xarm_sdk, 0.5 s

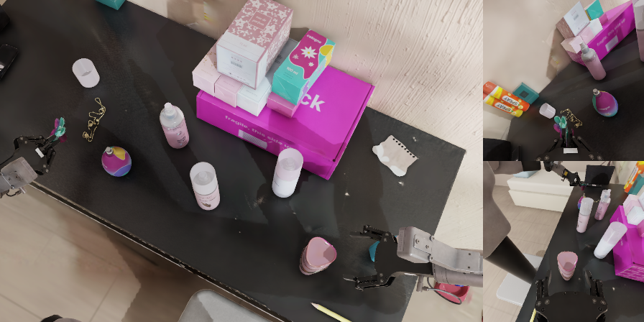R 341 -82 184, -20 79 -57, 97 24 -1, 70. L 289 567 117, 90 -7 -42, -33 -74 -59, 4. Camera 120 31 1030, 32 17 -93, 46 -89 0
right.set_servo_cartesian([341.0, -82.4, 184.2, -178.6, -55.0, 102.7])
right.set_gripper_position(843)
left.set_servo_cartesian([289.5, 567.2, 116.7, -125.6, -43.8, -67.9])
left.set_gripper_position(47)

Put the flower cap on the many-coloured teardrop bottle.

right.set_servo_cartesian([340.9, -82.4, 184.1, -178.6, -55.0, 102.8])
right.set_gripper_position(845)
left.set_servo_cartesian([300.9, 510.5, 147.4, -125.4, -44.2, -72.9])
left.set_gripper_position(0)
